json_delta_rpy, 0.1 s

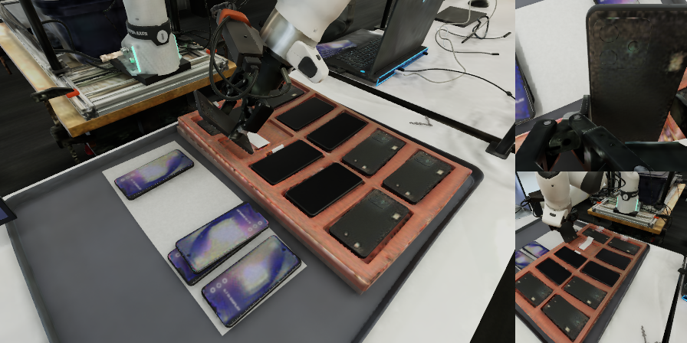R 496 -157 132, -36 -41 -84, -86 51 11, 75. Camera 858 -480 466, -47 54 -69, 74 67 2

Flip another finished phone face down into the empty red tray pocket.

{"arm": {"position": {"x": 0.2, "y": 7.3, "z": -2.7}, "rotation": {"roll": 3.3, "pitch": -1.9, "yaw": 1.4}, "grip": 0.50}}
